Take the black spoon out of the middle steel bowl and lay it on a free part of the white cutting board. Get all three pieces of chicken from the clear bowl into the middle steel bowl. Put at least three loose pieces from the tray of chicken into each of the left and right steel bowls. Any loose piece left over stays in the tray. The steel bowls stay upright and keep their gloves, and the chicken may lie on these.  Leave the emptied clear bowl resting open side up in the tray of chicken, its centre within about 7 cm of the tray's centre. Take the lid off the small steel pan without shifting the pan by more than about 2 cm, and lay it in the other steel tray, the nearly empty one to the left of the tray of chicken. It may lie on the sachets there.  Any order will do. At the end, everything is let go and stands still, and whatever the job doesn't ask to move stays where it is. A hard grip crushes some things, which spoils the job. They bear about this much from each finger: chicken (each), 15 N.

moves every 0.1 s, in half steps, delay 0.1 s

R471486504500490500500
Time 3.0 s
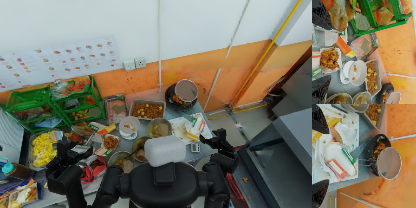C556 R587779377476557578596501528093e578771259 L391746343525558577595501468093e409757247

R444470509500480500500
R400454509502458498490
R372452505503442496490
R359460497501434496480
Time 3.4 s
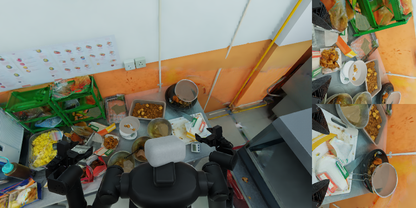C556 R569772378457558569585500553087e588769265 L391746343525558577595501468093e409757247

R358468491501432496484
R356478487501428496478
R357484483501426496485
R358490477499426496480
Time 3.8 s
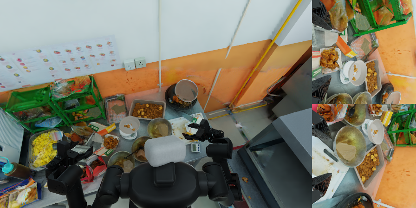C556 R543767375432558545554499584067e599765278 L391746343525558577595501468093e409757247

R358494475499426496486
R359498471501426496481
R359502469501426496486
R360508463499428496480
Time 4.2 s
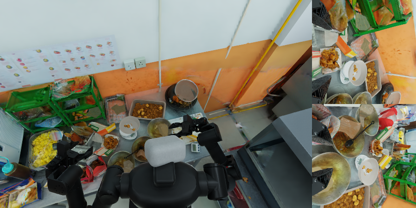C556 R511766368420561499497498600044e599759304 L391746343525558577595501468093e409757247

R360512461501430496486
R362518457501430496482e424462615
R365522456499432496488e411454609
R371530453499438494492
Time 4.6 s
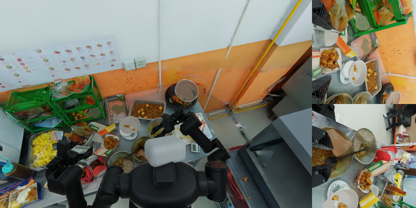C556 R487769360429561466455498589027e587754323 L391746343525558577595501468093e409757247

R372536445501442496500
R381548440501456496500
R389556437499468496500e403472529
R421552445499482496500e445478519
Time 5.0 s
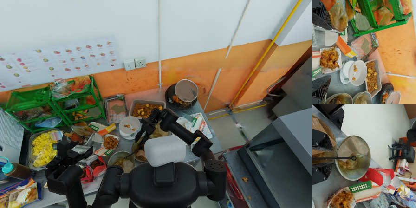C556 R459778347448562441425499566022e564749335 L391746343525558577595501468093e409757247

R453546459501494496500
R479526479
R493510489
hold
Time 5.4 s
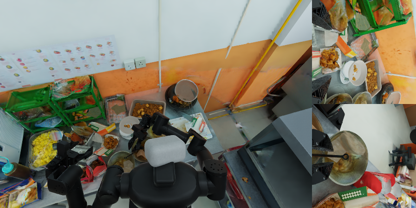C556 R453783342451563440423500564022e558748336 L391746343525558577595501468093e409757247

hold
R491516489500508500500
R485528478500514500500
R481538463500510498500
R475540460500506500500e505508493
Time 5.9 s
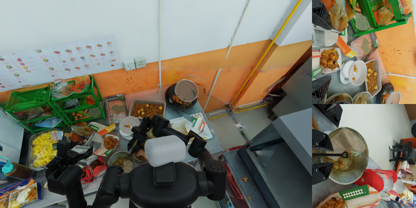C556 R450787340447563444427500568022e559750334 L391746343525558577595501468093e409757247

R480528469e504498503
R494518483
R495508493500500498495
R495508493500500498495
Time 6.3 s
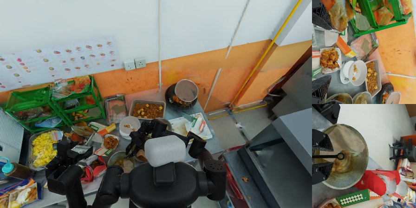C556 R447792335446563445428500570021e559751334 L391746343525558577595501468093e409757247

R497504496500500500492
R498502500500500500492e503492508
R498502500500500500493e503492508
R502504502500500498494
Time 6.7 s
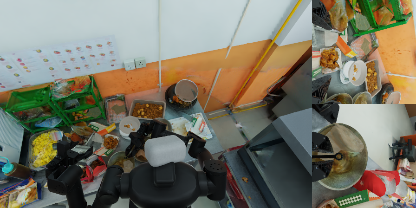C556 R446792334446563445428500570012e559750334 L391746343525558577595501468093e409757247

R502502500500500500495
R502500500500500500495
R500500500500500500495
R500498500500500500495
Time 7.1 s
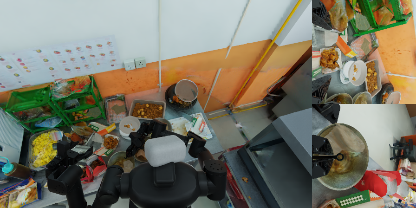C556 R447792334446563445428500570005e559750334 L391746343525558577595501468093e409757247

R500498500500500500495
R503472506502500498495
R506448513504500497495
R529420538516494488495
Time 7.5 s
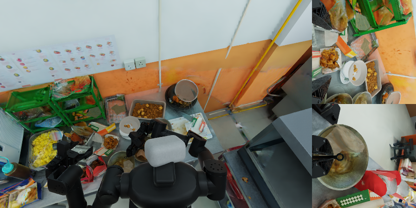C556 R447790335447564445429501570005e560747336 L391746343525558577595501468093e409757247

R552412561527490477495
R576422583540476471495
R594444585547464468495e514368564
R607468587551460468495e530374550
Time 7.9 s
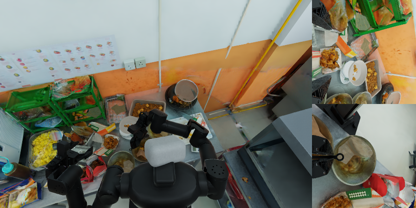C556 R462774348469584456418500557005e562730347 L391746343525558577595501468093e409757247

R618476586550458470495
R621486577539456481496
R622490569528456488495
R627498563515460494496e575456498
